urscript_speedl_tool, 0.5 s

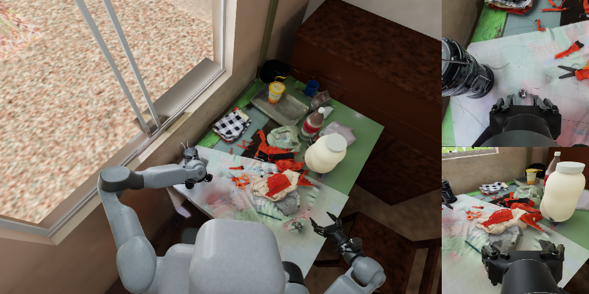R 473 1142 221, -24 59 77, 96 1 29, 89. L -70 1291 472, 14 95 29, 90 0 -44, 41. Camera 1305, 1 89 46, 100 -1 0

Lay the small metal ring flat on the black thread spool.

speedl(in_tool([0.000, 0.000, 0.000, 0.00, 0.00, 0.00]), a=5) # right
rq_move(0) # right
speedl(in_tool([0.000, 0.002, 0.000, 0.00, 0.00, 0.00]), a=5) # left
rq_move(255) # left
